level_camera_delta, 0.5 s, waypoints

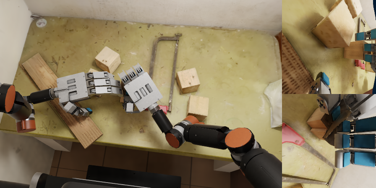R -55 1074 437, -11 91 39, -1 40 -92, 0, tips -97 -75 129, -81 -84 113, -51 -89 94, -26 -104 88. L -187 1112 385, 25 96 10, 72 -25 65, 116, tips -102 47 144, -148 192 135, -118 207 134, -71 192 140. Camera 1167, 0 93 36, 100 0 0

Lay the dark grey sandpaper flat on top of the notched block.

R503495499500500500526t499506505i491485514m486476529r487475531 L500500500500500500498t500500500r500500500
